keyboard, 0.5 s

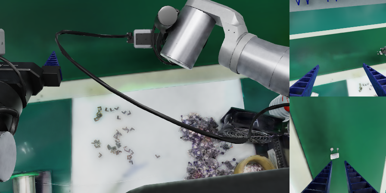R 75 865 383, -10 93 34, -2 -35 94, 30. L -230 657 259, 4 60 80, 100 -3 -3, 103. Camera 906, 0 97 26, 100 0 0

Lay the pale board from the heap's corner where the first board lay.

R> d8 r11 s48 k7 q5 l3 x1
